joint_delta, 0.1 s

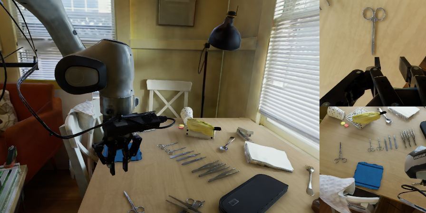R joints -21 -3 9 -159 0 156 -107, 377 -83 105, 0 0 -100, -99 -11 0, 31. Camera 252 -579 432, 43 86 -27, 90 -44 3

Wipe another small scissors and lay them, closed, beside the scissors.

R498507499504497505502501
